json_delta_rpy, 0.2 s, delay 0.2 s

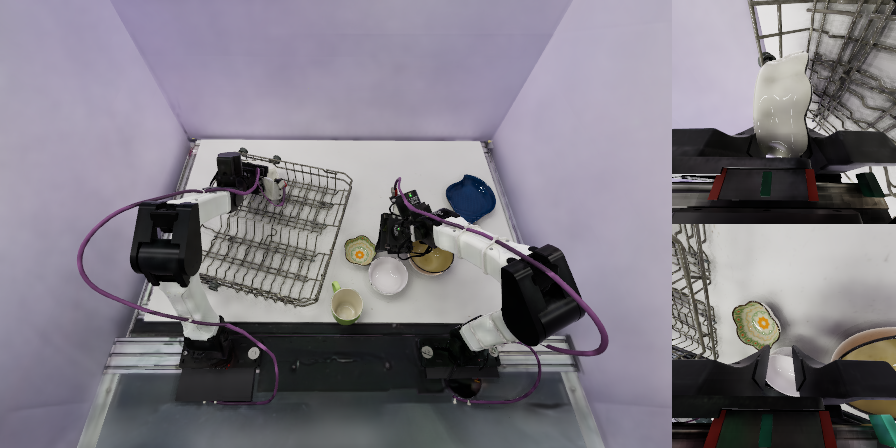R 275 -130 70, 35 32 -88, 5 -94 -33, 38. L 530 283 111, 80 -21 -56, -55 14 -83, 42. Camera -111 12 857, 51 0 -86, 0 -100 0

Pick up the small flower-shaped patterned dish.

{"right": {"position": {"x": 4.7, "y": 5.3, "z": -12.8}, "rotation": {"roll": 0.0, "pitch": 0.0, "yaw": 0.8}}, "left": {"position": {"x": 0.3, "y": 0.1, "z": -6.6}, "grip": 0.32}}
